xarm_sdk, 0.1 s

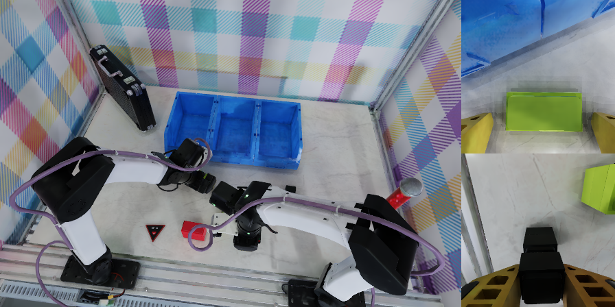R 121 -80 64, 1 0 -100, 100 -1 1, 31. L 326 94 16, 45 -21 -87, -41 -91 1, 87. Camera -128 -44 833, 57 4 -82, 10 -99 2
right.set_servo_cartesian([121.5, -80.3, 63.9, 179.4, -0.1, 89.5])
right.set_gripper_position(279)
left.set_servo_cartesian([326.4, 93.5, 16.0, 179.6, -29.9, -24.1])
left.set_gripper_position(785)

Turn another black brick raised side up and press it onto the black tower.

right.set_servo_cartesian([121.9, -78.1, 65.0, 179.4, -0.3, 89.6])
right.set_gripper_position(215)
left.set_servo_cartesian([333.6, 88.5, 13.8, 179.7, -31.2, -24.9])
left.set_gripper_position(787)
